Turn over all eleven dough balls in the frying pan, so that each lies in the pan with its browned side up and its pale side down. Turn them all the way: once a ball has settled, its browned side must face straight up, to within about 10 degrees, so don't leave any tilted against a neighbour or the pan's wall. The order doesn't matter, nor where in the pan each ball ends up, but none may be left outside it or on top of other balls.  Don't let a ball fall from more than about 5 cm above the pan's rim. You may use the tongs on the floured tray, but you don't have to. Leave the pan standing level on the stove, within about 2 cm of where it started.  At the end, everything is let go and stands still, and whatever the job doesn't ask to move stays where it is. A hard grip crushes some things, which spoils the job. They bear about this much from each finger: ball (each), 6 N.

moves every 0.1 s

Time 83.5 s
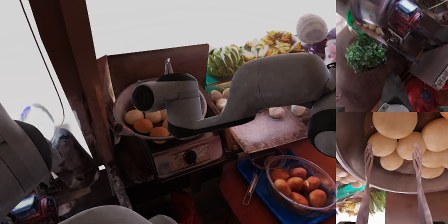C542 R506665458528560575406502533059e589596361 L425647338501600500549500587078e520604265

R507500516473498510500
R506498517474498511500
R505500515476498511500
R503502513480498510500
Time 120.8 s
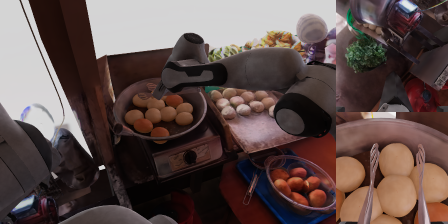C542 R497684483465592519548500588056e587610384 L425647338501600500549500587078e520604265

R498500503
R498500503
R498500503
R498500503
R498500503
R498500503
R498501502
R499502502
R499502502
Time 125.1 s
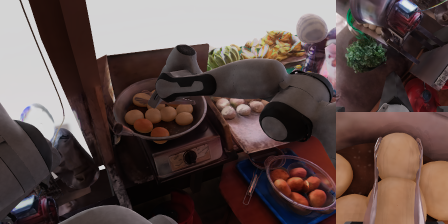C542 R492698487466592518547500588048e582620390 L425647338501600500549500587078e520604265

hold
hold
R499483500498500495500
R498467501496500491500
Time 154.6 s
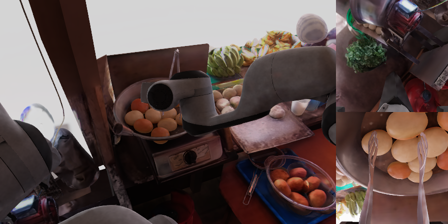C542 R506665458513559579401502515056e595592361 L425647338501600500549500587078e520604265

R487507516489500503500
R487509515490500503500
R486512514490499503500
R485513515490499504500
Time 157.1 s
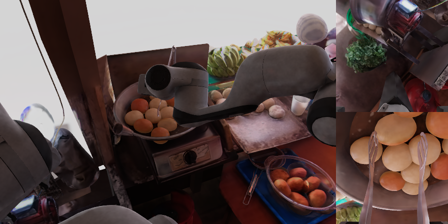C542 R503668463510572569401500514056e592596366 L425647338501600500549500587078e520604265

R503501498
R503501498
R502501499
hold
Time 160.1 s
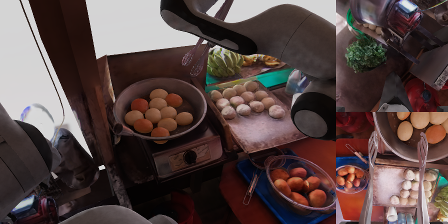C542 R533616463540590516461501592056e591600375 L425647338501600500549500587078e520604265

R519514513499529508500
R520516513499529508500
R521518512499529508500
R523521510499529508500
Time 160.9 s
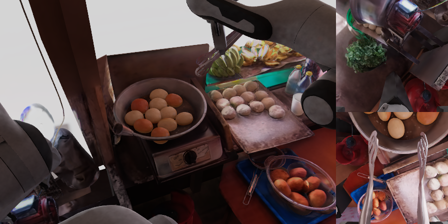C542 R546625467527596493508505600056e599597378 L425647338501600500549500587078e520604265

R530529502501528511500
R530533502501528512500
R531536501502528512500
R532539501503528513500
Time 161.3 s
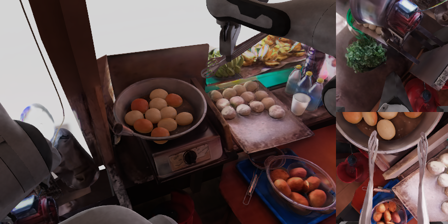C542 R556635469512598487535508593056e608591373 L425647338501600500549500587078e520604265

R532540500503528513500
R523530498503521510500
R523530498504520509500
R522531500505520510500
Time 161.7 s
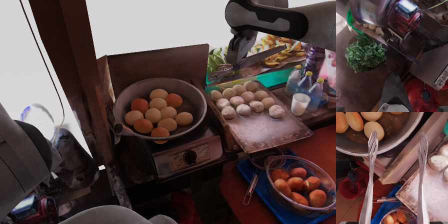C542 R564645469499599488552511585056e616586367 L425647338501600500549500587078e520604265

R518528501505518509500
R522532501505518509500
R523534502507519510500
R521531502507518510500
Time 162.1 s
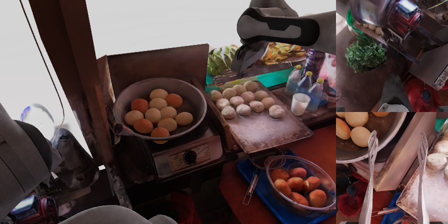C542 R570654470489599493563512577056e622584364 L425647338501600500549500587078e520604265

R523534501508517510500
R524536500508517510500
R523535501509517510500
R524537501510516510500
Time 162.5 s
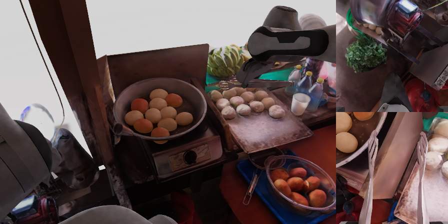C542 R577666470479598502572514568056e626583360 L425647338501600500549500587078e520604265

R524537501511515509500
R523537501512514509500
R523538501513513509500
R523538502515511509500
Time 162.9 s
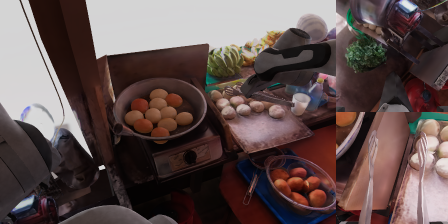C542 R583678470471594516579514560056e628582359 L425647338501600500549500587078e520604265

R523536502515510507500
R522536503515509506500
R520536504515508505500
R516535507514507503500
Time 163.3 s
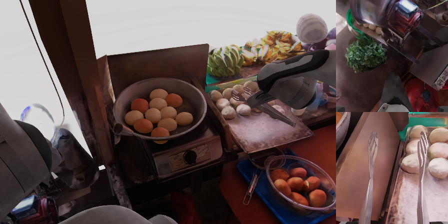C542 R590689469462587532582515554056e627582360 L425647338501600500549500587078e520604265

R513534509513506500500
R509533511511506499500
R508533513511505499500
R508535516511505499500
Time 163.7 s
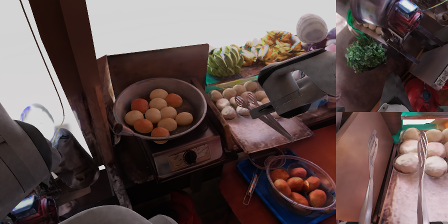C542 R593698467460581543584514552056e622584364 L425647338501600500549500587078e520604265

R509537520511505499500
R510543522509505498500e476521542
R509549522508504498500e475524545
R508549522506503499500
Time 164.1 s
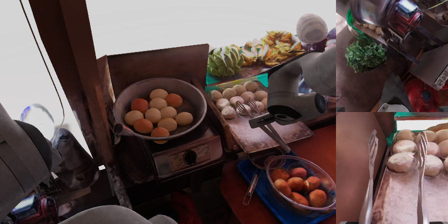C542 R595709468461575553586509550056e617588371 L425647338501600500549500587078e520604265

R506552522504502499500
R502552520501502498500
R500550519500502497500
R500544518500501497500
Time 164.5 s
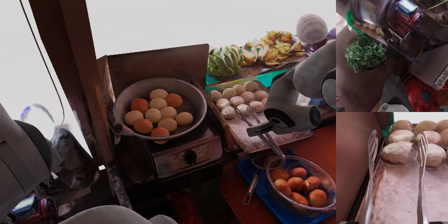C542 R595722469461574555587509549056e611593380 L425647338501600500549500587078e520604265

R501539517
R502533515
R503528514
R503522512
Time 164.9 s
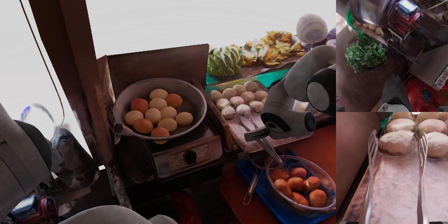C542 R595729471461575554586509550056e607598385 L425647338501600500549500587078e520604265

R503519511
R503518511
R503518510
R503517510
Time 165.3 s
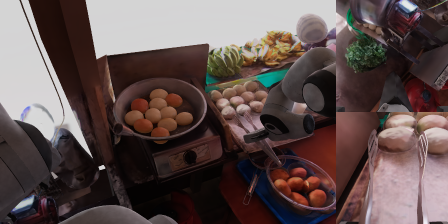C542 R595732471461574555586508550056e606600387 L425647338501600500549500587078e520604265

R503517510
R503517510
R503516510
R504514510
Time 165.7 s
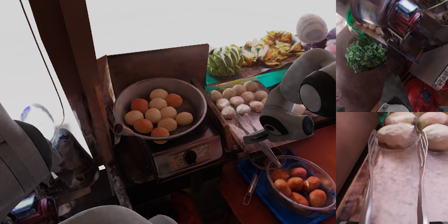C542 R595734471462574555586508550056e605601388 L425647338501600500549500587078e520604265

R504513509
R503511509
R503510509
R503510509
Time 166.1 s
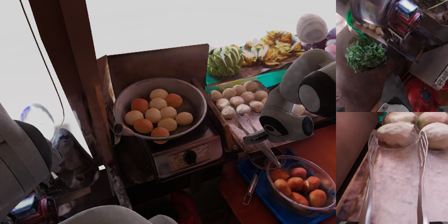C542 R595734471462575555587508549056e605602388 L425647338501600500549500587078e520604265

R503510509
R503510508
R502508506
R501505504
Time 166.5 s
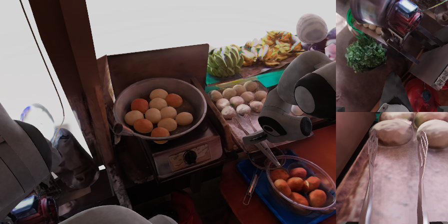C542 R595737473463575555587507549056e603604390 L425647338501600500549500587078e520604265

R501501502
R500498500
R501497499
R501497498
R501497498
R501497498
R501497498
R500497498
R500497498
R500497498
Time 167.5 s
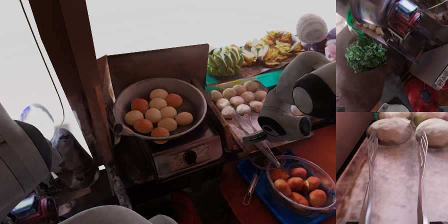C542 R596737474463575555587507549056e603604391 L425647338501600500549500587078e520604265

R499497497
R499498497
R499498497
R499499497
R499499497
R499499498
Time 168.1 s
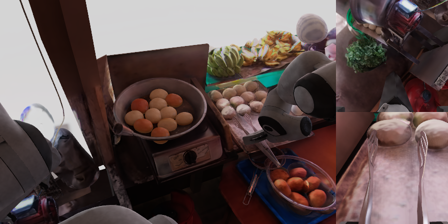C542 R596737474463575555587507549056e603604390 L425647338501600500549500587078e520604265

hold
hold
hold
R500501500500500500522
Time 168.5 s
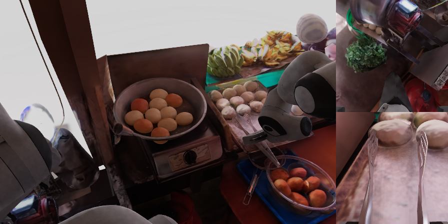C542 R595737473463575555587507549062e603603390 L425647338501600500549500587078e520604265

R500501500500500500522
R501491498500500500509
R503481495
R507474488504500502500
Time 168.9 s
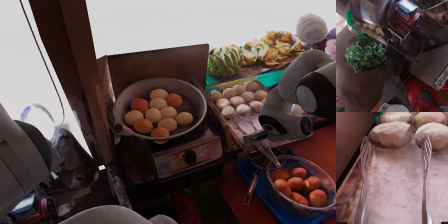C542 R596734473463574556587507548077e605602389 L425647338501600500549500587078e520604265

R510471481508500504500
R514469474512501507500
R516468469515501509500
R512477475511501507500
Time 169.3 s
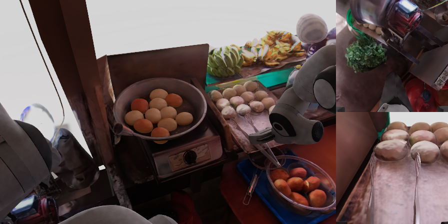C542 R599726467460566564587506548077e611595383 L425647338501600500549500587078e520604265

R507485483507500505500
R501492492503500503500
R498497499
R498501502
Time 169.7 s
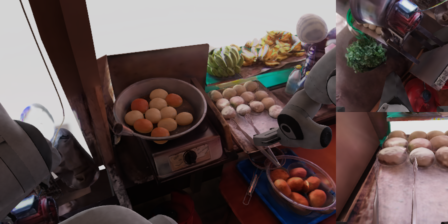C542 R601723464459563566587507548077e614591378 L425647338501600500549500587078e520604265

R498502502
R499502501
R499503501
R500504500
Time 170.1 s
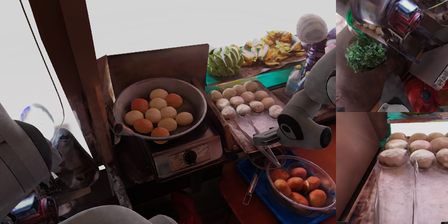C542 R600722464458562567587507549077e614591378 L425647338501600500549500587078e520604265

R500504501
R500504501
R500504501
R500503501
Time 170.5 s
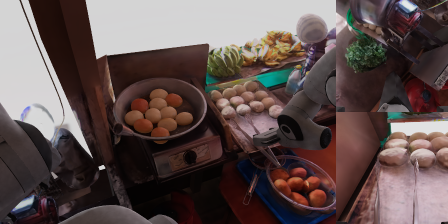C542 R600723464458562567587507549077e614592378 L425647338501600500549500587078e520604265

R500502502
R500501502
R500500502
R500499502
R500499502
R500499502
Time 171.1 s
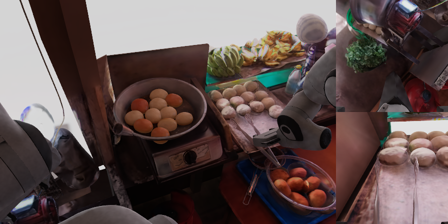C542 R600723464458562566587507549077e613592379 L425647338501600500549500587078e520604265

hold
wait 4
R500503501
R499506502500501499500
R498508503501502498500
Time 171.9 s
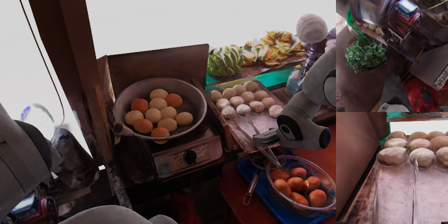C542 R601724465459562567588507548077e613592379 L425647338501600500549500587078e520604265

R498510503501502497500
R497511503502502497500
R497511503502501497500
R497511503502501497500
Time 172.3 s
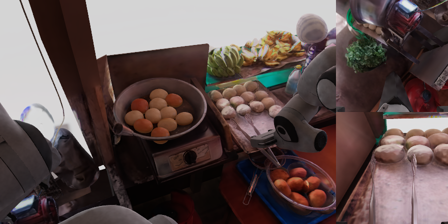C542 R600727465462562569589505545077e610594381 L425647338501600500549500587078e520604265

R497510504502501497500
R498508503502501497500
R497508504502500498500
R497507505
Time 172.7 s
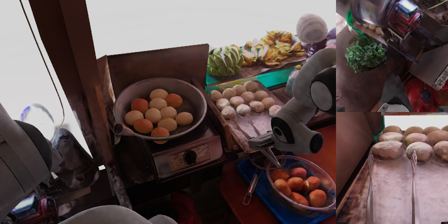C542 R599729466464562570590502544077e608596383 L425647338501600500549500587078e520604265

R497507506
R497508507e487509505
R496508507e486509504
R495508506
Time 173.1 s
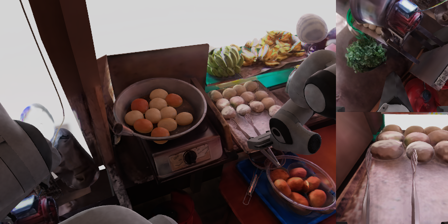C542 R599731468465562570589501545077e605598384 L425647338501600500549500587078e520604265

R495508505
R495508506
R496507507
R496507507
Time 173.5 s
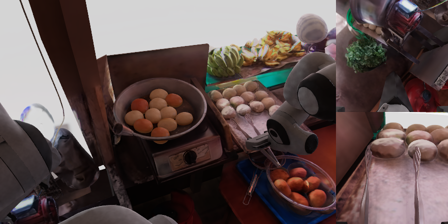C542 R598733469465562570589500545077e603600386 L425647338501600500549500587078e520604265

R496507507
R495507507
R495506505e489508503
R494506506e488508502
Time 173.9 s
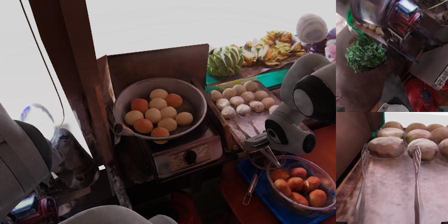C542 R597735472465562570589500545077e601602387 L425647338501600500549500587078e520604265

R494506506
R494506507
R496505506
R497505506
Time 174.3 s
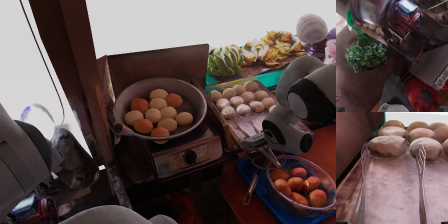C542 R596736473465562570589500545077e599604388 L425647338501600500549500587078e520604265

R497504505
R497504504
R497503503
R498503502
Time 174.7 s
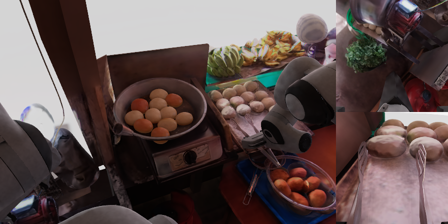C542 R596737474465562570589500545077e598605389 L425647338501600500549500587078e520604265

R498503501e492504499
R498503500e492504498
R498503500
R498503499
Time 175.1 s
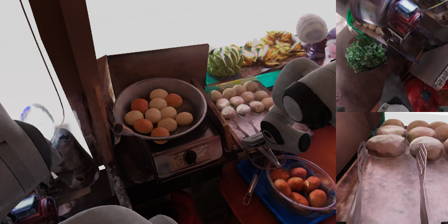C542 R595738475465562570589500545077e596606388 L425647338501600500549500587078e520604265

R499503500
R499503500
R500503500
R500503500
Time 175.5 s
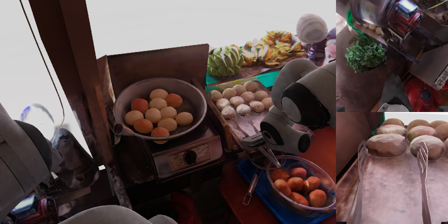C542 R595738475464562570589501545077e596607388 L425647338501600500549500587078e520604265

R500503500
R500503499
R500503499e492504498
R500504499e491504498
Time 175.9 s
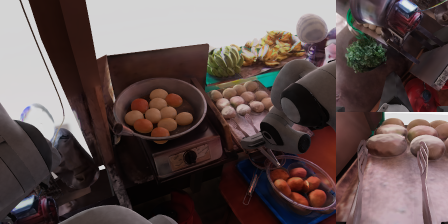C542 R595738475464561570589501545077e595607389 L425647338501600500549500587078e520604265

R500504499
R500504499
R501504499
R501504499
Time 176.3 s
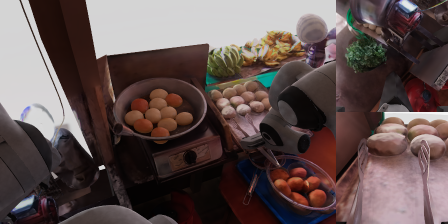C542 R595739475464561570590501545077e594608388 L425647338501600500549500587078e520604265

R501505499
R501505499
R501506499
R501506498
R501506498
R500500500
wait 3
R500499500
R500498500
R500498500
R500498500
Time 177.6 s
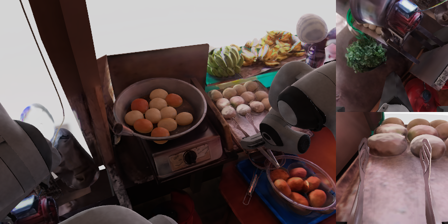C542 R595739475464561571590501544077e593608388 L425647338501600500549500587078e520604265

R500498500500500500495
R500498500500500500495
R500498499500500500495
R502499499500500500495
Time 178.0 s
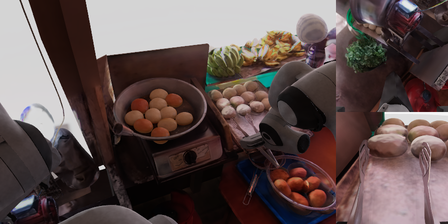C542 R594738475464561571590501545069e593608388 L425647338501600500549500587078e520604265

R501499499500500500495
R502499499500500500495
R503499499500500500495
R503499499500500500495
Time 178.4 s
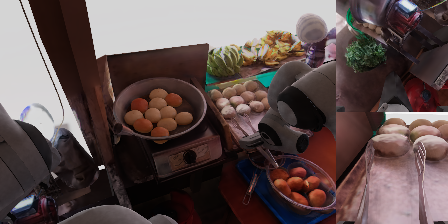C542 R594738475464561570589502545061e593608388 L425647338501600500549500587078e520604265

R505499500500501500495
R504499500500500500495
R505500500
R506500500
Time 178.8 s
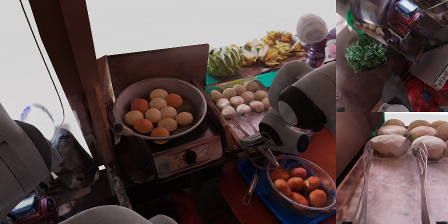C542 R594738475464561570590502544059e593608388 L425647338501600500549500587078e520604265

R502500499500500500495
R504500499
R502500499500500500495
R503500499
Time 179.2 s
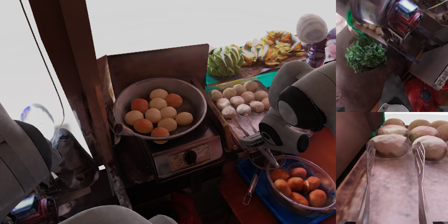C542 R594738475464561570590502544057e593608388 L425647338501600500549500587078e520604265

R503500499
R504500499
R504500499
R504500499
R504490499
R504480498
R505457496
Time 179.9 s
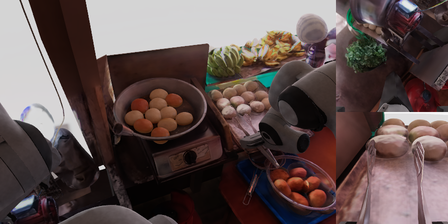C542 R595737475465562570590501544056e595606387 L425647338501600500549500587078e520604265

R505435494
R500418491495497502500
R493431488495496504500
R489429485492495506500
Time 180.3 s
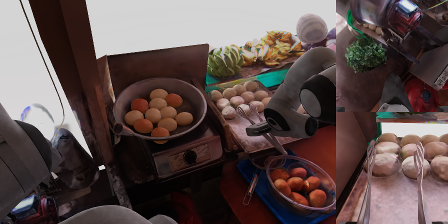C542 R598720476466565568590502544056e604597380 L425647338501600500549500587078e520604265

R488439484489493506500
R487444484485492506500
R486450486484493505500
R486454487485493505500
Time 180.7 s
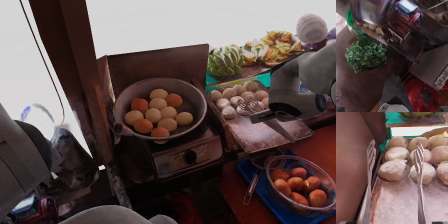C542 R597706474460574554587512548056e614589372 L425647338501600500549500587078e520604265

R486459487486493505500
R486462486486493504500
R485462485485491504500
R482460484483490505500
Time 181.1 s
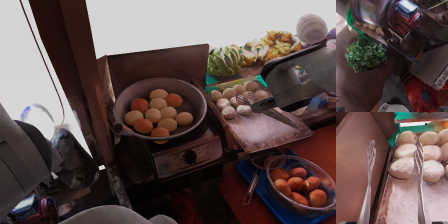C542 R594697474457582539584520551056e621585367 L425647338501600500549500587078e520604265

R478456484481488505500
R477453485480486504500
R470449488481483502500
R464446492483481499500
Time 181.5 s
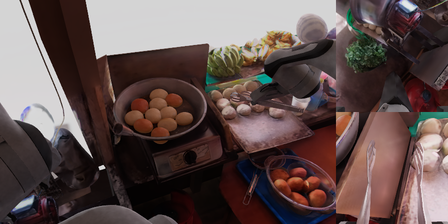C542 R589687471452586518577531556056e627583362 L425647338501600500549500587078e520604265

R454446497488479496500
R447449500492477493500
R445457501497478492500
R445466502500479491500
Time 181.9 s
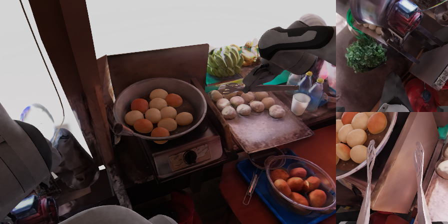C542 R576670470454589498563534570056e626583362 L425647338501600500549500587078e520604265

R449475503501481491500
R451480505502482491500
R452480506504482491500
R454480506504483491500
